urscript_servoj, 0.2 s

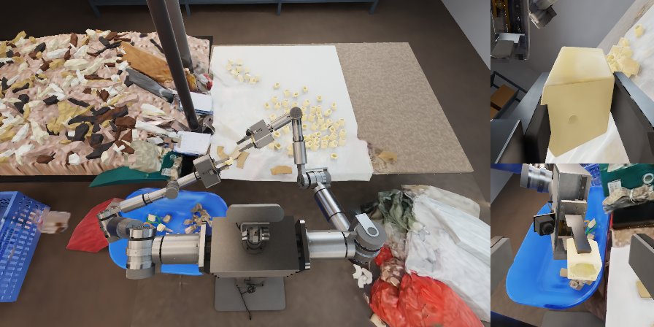R joints 163 -104 -81 -43 62 114 -44, 482 41 518, -33 86 -39, 89 15 -42, 61. L joints -110 -46 156 -127 -80 -5 100, 443 103 434, 39 -92 10, -49 -30 -82, 25. Camera -151 29 1518, 47 -1 -88, -2 -100 0
servoj([2.8417, -1.8078, -1.4215, -0.7575, 1.0742, 1.9848, -0.7610]) # right
rq_move(62) # right
servoj([-1.9216, -0.8049, 2.7166, -2.2106, -1.3934, -0.0862, 1.7389]) # left
rq_move(174) # left

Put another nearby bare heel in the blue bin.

servoj([2.8394, -1.8066, -1.4224, -0.7495, 1.0740, 1.9852, -0.7653]) # right
rq_move(64) # right
servoj([-1.9808, -0.6791, 2.7588, -2.2000, -1.4291, 0.0850, 1.5800]) # left
rq_move(211) # left
